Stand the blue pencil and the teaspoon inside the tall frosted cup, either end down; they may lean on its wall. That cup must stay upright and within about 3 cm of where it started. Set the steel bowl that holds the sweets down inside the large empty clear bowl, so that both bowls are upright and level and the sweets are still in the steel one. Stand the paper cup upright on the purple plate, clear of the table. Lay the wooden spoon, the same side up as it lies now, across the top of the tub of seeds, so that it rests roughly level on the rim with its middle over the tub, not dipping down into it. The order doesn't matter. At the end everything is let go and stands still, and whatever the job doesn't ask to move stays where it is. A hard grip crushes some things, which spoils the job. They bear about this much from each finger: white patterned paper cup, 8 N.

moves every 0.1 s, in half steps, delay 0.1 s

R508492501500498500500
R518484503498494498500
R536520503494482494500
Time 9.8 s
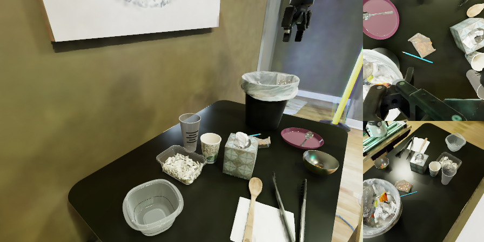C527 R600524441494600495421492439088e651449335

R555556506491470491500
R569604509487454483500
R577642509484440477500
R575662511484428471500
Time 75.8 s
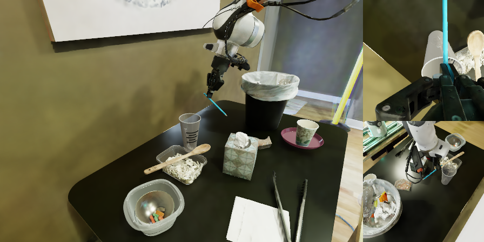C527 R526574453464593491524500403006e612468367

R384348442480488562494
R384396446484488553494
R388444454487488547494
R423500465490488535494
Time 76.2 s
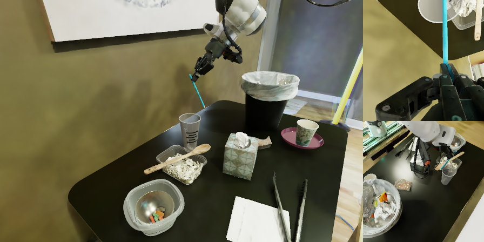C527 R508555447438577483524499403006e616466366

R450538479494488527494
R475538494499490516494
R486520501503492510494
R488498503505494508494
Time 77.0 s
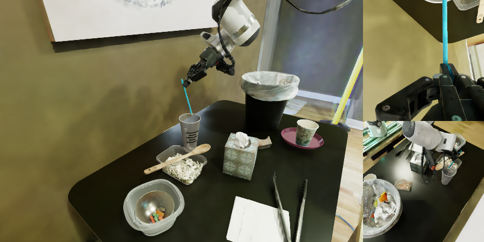C527 R501559444429567478528497404006e614469370

R498492496
R500496496
R502498496
R502498494
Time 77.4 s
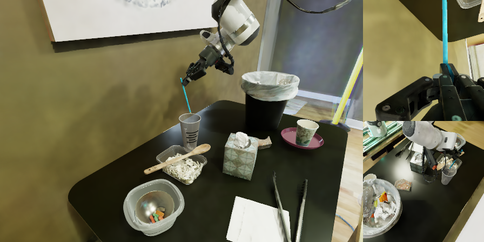C527 R500558444429567478529500404006e614469370

R502498494
R502498494
R502498496
R502498496
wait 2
R504518500
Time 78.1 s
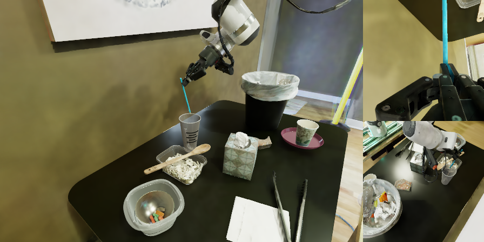C527 R500558443429567477530499405006e614469370

R506538502
R508576501
R510610503500502500494
R511642507
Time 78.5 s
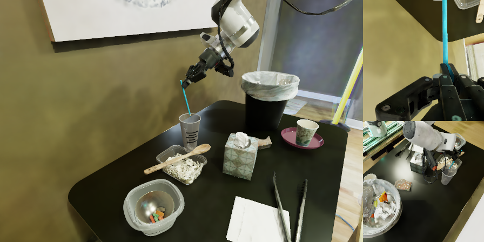C527 R500562442429566476531499405006e613470371

R511662511
R507660512
R503654512
R499626512
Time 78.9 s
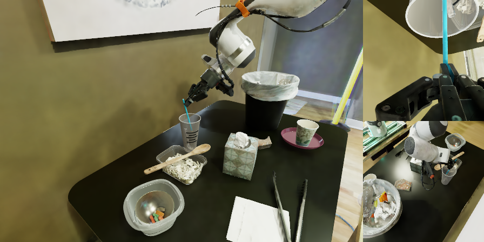C527 R502583442429566476530498405006e609477376

R495604514
R491572519
R489550519
R489532519504504502494
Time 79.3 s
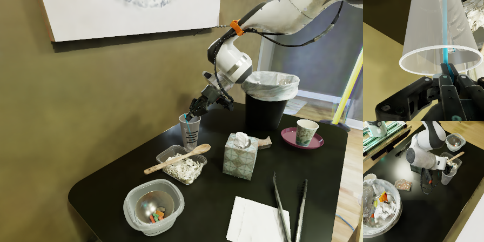C527 R503598441429566475531497405006e606483381

R491522519
R493516517
R493514517
R493514515
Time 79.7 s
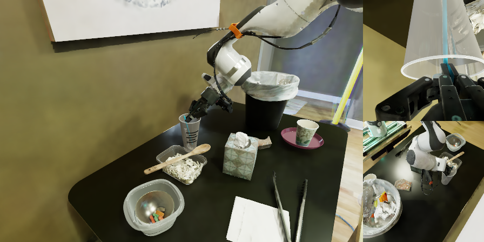C527 R503599442429566475531498405006e606485382

R495514514
R495516514504504500514
R497514512502504500513
R497510508502502500512
R498504504
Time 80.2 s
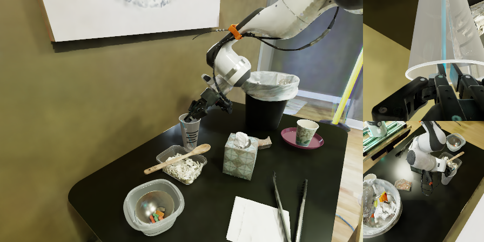C527 R502601443429566477529499404017e606486382

hold
hold
hold
R506478500
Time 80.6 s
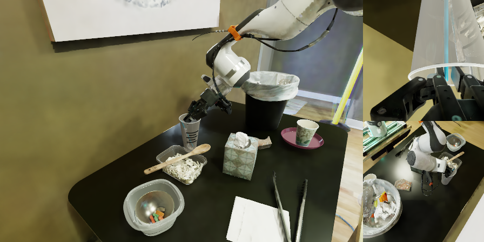C527 R502601444428566478529499404018e606486383

R512456501
R520418503
R530382502
R534362494496498498540
R539356483494498494540
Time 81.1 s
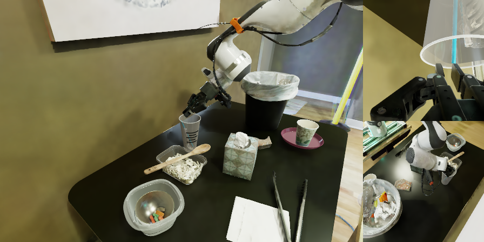C527 R501592448427565480528503404020e608483381

R540380475491498493540
R538408469491498491540
R536448467491498491540
R532478468491498491540
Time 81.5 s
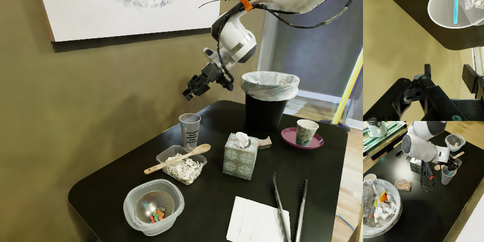C527 R502573449426564481528504404052e612475377

R530498470491498491531
R530504472491498491522
R528502474491498491514
R523496478494498494505
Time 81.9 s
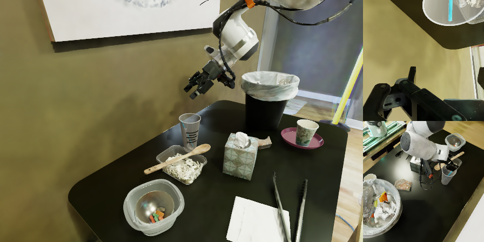C527 R504572447427565479528502404086e613473375

R513492485
R505492490
R502496496
hold
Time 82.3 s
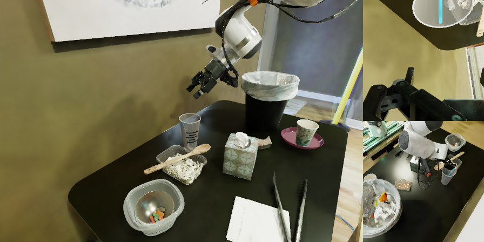C527 R506571445428566477529499404088e614472374

R498504502
R498504504
R496504504
R496502504
R496502504
R496502504
R496502504
R496502504
R496502504
R496502504
R496502504
R496502504
R496502504
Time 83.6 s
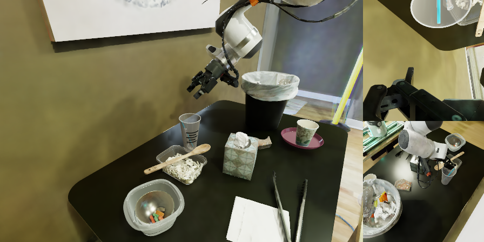C527 R506572444429566477529498404088e614471373

R496500504
R496500504
R498498502
hold
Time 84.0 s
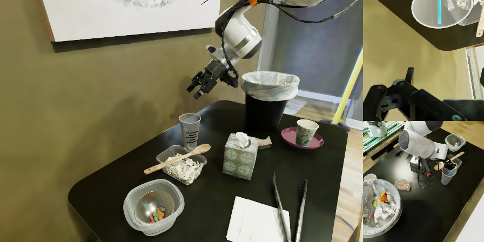C527 R506572445429566477529499404088e614472374

hold
hold
hold
hold
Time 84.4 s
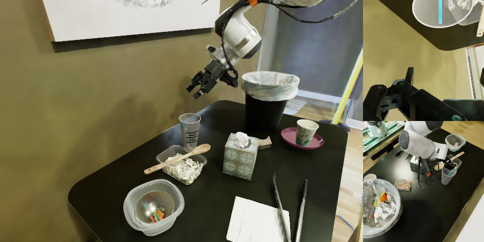C527 R506572445428566477529499404088e614472374

hold
hold
hold
hold
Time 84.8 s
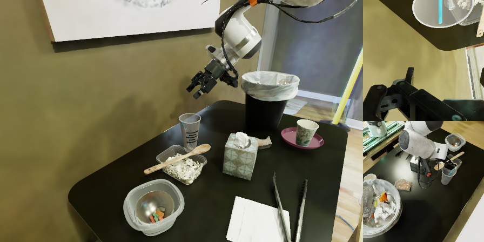C527 R506572445428566477529499404088e614472374

hold
hold
hold
hold
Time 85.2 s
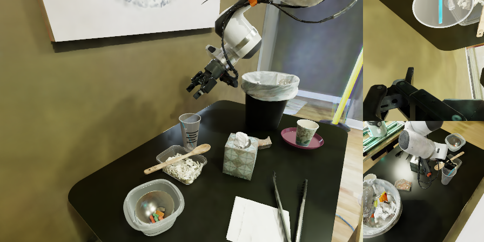C527 R506572445428566477529499404088e614472374

done
